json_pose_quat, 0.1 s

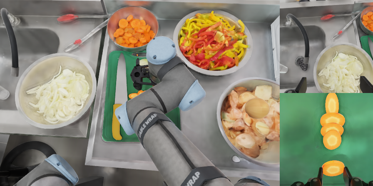R 444 -146 66, 0 -8 -100, 100 6 0, 37. L 372 334 417, 48 -1 -88, -3 -100 0, 88. Camera 171 -107 808, 33 6 -94, 8 -100 -4
{"right": {"position": [0.444, -0.146, 0.066], "rotation": [0.028, 0.685, 0.727, -0.027], "gripper": 0.037}, "left": {"position": [0.372, 0.334, 0.417], "rotation": [0.002, 0.969, -0.013, 0.246], "gripper": 0.088}}

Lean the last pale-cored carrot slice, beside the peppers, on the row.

{"right": {"position": [0.444, -0.139, 0.047], "rotation": [0.031, 0.683, 0.729, -0.029], "gripper": 0.022}}
